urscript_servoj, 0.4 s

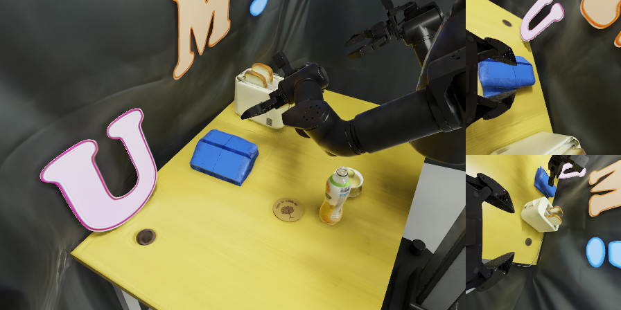R joints 3 -7 -46 -130 32 48 92, 382 -439 248, 76 31 -57, 37 -93 0, 92. L joints -54 8 -71 -79 85 36 88, 563 5 159, 74 29 -61, 0 -90 -43, 60. Camera 107 887 874, 37 -64 -67, -87 -50 0
servoj([0.0525, -0.1149, -0.8041, -2.2734, 0.5527, 0.8458, 1.6073]) # right
rq_move(0) # right
servoj([-0.9442, 0.1325, -1.2458, -1.3711, 1.4800, 0.6344, 1.5328]) # left
rq_move(89) # left

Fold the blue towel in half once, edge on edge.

servoj([-0.9036, 0.3472, -1.0630, -1.7319, 1.6381, 0.6004, 1.5193]) # left
rq_move(2) # left
